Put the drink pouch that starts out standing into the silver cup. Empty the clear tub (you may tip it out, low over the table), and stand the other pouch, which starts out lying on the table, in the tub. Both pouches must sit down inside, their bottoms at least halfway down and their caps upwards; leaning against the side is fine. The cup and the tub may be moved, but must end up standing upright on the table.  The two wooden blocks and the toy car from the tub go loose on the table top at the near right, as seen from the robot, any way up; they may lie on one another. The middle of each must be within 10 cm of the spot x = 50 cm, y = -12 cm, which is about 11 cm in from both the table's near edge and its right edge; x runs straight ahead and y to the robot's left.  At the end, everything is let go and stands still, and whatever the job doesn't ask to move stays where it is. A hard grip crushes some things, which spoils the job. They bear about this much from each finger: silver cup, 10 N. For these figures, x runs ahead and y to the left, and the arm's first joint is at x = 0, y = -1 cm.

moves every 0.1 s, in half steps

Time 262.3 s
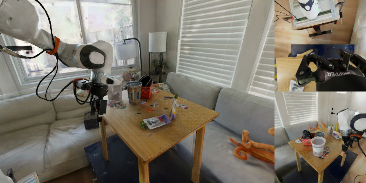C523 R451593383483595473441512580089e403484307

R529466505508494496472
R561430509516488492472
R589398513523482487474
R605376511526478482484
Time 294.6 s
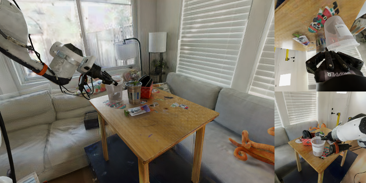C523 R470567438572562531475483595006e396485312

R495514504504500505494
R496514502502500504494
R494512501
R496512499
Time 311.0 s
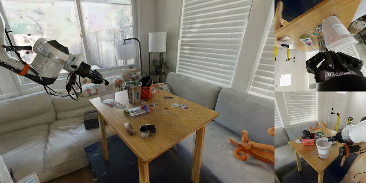C523 R459563430571563532473482595006e394484298

R512522507502502501527
R512516507502502501527
R512514507502502501525
R512512507500502503516
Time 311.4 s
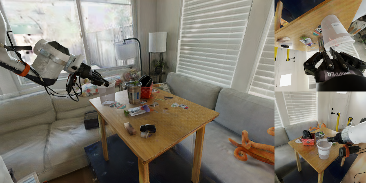C523 R459564430571562532473482595028e394484299

R514512505500502503508
R511510506
R508506506
R505502506
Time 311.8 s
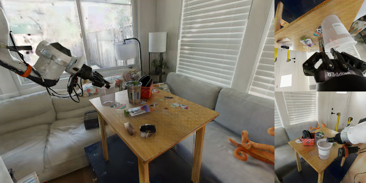C523 R460566430571563532474482595032e395484300

R504498505
R504496505
R502496504
hold
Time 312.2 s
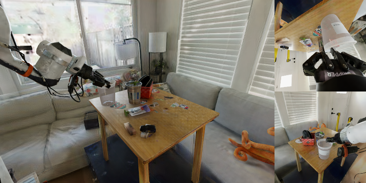C523 R460566430571563532474481595032e395484301

hold
hold
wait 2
R498464499
R498428499
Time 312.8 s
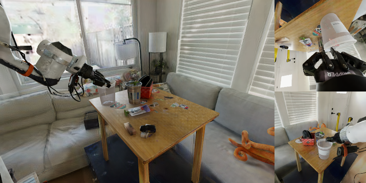C523 R461564431571563532474480595032e395484300

R517414475495498504540
R533412447491496505540
R547440423487494507540
R551468411484494508537
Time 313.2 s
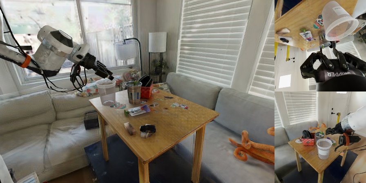C523 R467553428569565532474481595052e394485296

R545494409483492509528
R539516411483490512520
R536526414483488515511
R531528420483488515500
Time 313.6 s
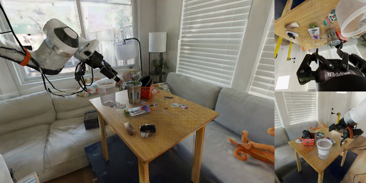C523 R478552415565571527472488595081e394485289

R521550433485488516500
R510570447485486516500
R502584458486486515500
R493594469486486515500
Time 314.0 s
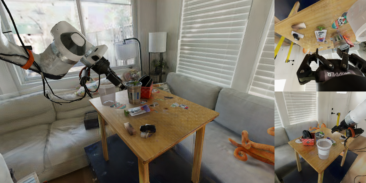C523 R484561408560576525469494595081e396486288

R492598478486488515500
R491596485488488516500
R490572490490490513500
R492562491491492511500
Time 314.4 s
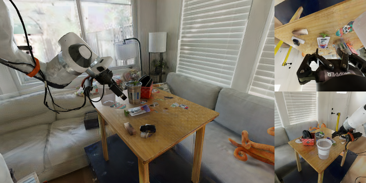C523 R484573406555580522466497594081e399485291

R492552491493492509500
R492548491494492508500
R492544491494494508500
R493538489495494506500
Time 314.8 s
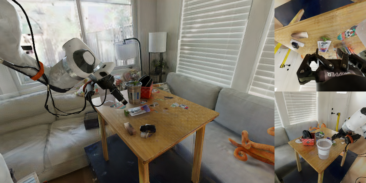C523 R484580405552583521464499593081e401484294

R495532491496494505500
R495528491496494505500
R496526489496494505500
R497524488496496505500
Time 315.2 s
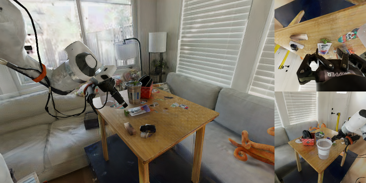C523 R484583405551584520463500593081e402484296

R497524488496496505500
R496518489498496503500
R495512491
R495508491
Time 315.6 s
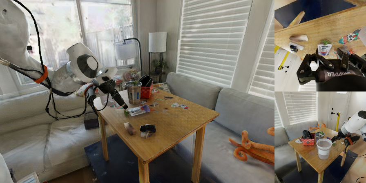C523 R484585405550584520463500593081e403484297

R495506491
R495506491
R495506491
R495504491
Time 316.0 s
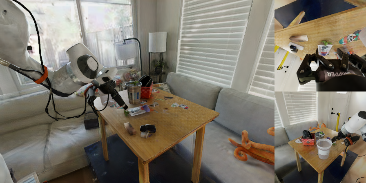C523 R484586405550584520462500593081e403484297

R495502494
R494498495
R495496496
R497494498
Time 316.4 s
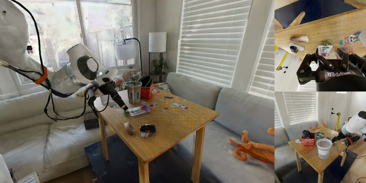C523 R484586404549585520461500592081e403484297

R497496498
hold
hold
hold
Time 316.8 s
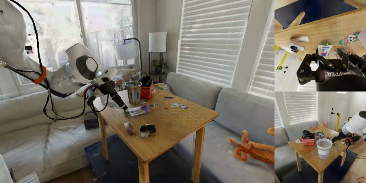C523 R484586404549585521461500592081e402484296

hold
hold
R506530502
R512558504
R515564507
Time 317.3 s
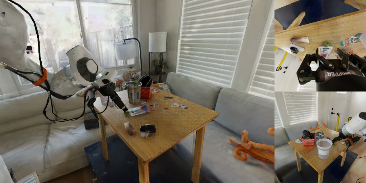C523 R484589403549585520461501592081e403484297

R519570512
R519570518
R517554518
R512538517
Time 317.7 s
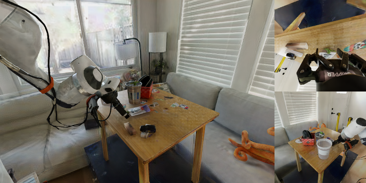C523 R486598403548585520460501592081e406484303

R509520517503504500460
R509508517503504500460
R511502519502502497460
R510506513501504498460
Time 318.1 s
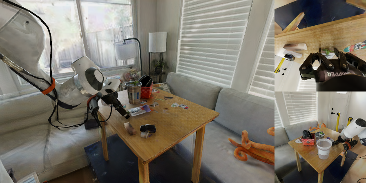C523 R486598403548585521460500592057e407484305

R509510512500504500460
R507512511500504500460
R507512511500502500460
R505512509500502500460
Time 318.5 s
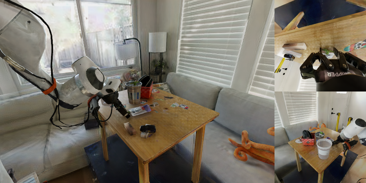C523 R486598404549585521461500592055e407484305

R504512505
R500512503
R499512502
R498512499
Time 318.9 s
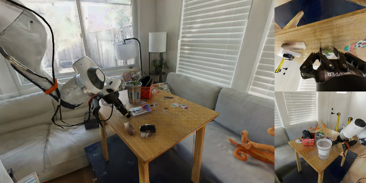C523 R487598405550584521462500592055e408484306

R496472499
R496434499498502506490
R493392499497504518490
R492352501496506528490
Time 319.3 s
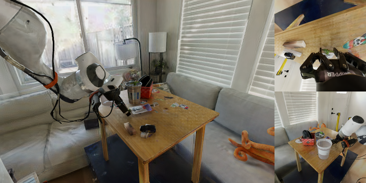C523 R487596405546587518465499594055e407484305

R490326500497506536490
R487360497501502528490
R484364498501502531490
R482368497501504538490
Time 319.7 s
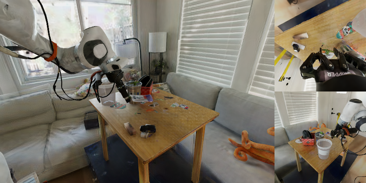C523 R488575406532594513474495596055e406484299

R482352501499506547490
R485334506501506551490
R489330511502504552490
R488336519502504552490
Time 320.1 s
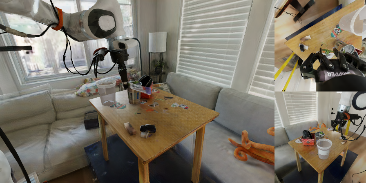C523 R487555405509599510485491598055e409484302

R489344524502504552490
R480358535504504554490
R473368542504504554490
R461386553502504552490
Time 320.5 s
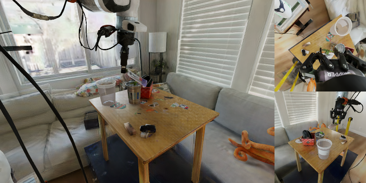C523 R484539408483598510496489599055e416485313

R452398559502506552490
R441414566504508551490
R433426570503508548490
R446436550506504535490
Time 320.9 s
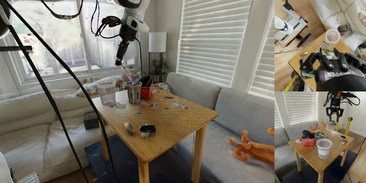C523 R477533417462592511505490599055e423489325

R442440549504504534490
R432436549506506538490
R441436537505506532490
R437438542506506535490
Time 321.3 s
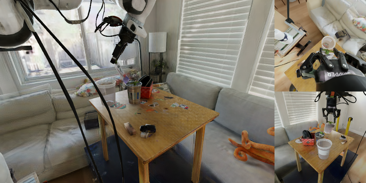C523 R470532425447584512512493599055e428493332

R430438547508508539490
R439440536508506532490
R440444535508504532490
R440444532508504532490
